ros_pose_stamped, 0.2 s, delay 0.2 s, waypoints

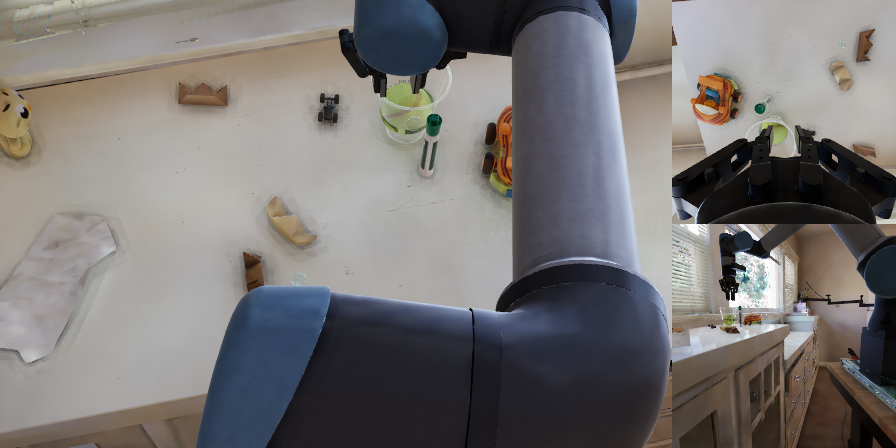R 648 -351 165, 0 0 -100, 41 91 0, 30. Camera 162 25 1004, 39 -24 -89, -52 -86 0
pose: {position: {x: 0.6480, y: -0.3510, z: 0.1646}, orientation: {x: -0.208, y: -0.978, z: 0.002, w: 0.002}}
gripper: {position: 0.0298}

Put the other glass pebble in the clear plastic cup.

pose: {position: {x: 0.6367, y: -0.3059, z: 0.1347}, orientation: {x: -0.327, y: -0.945, z: 0.002, w: 0.002}}
gripper: {position: 0.0297}
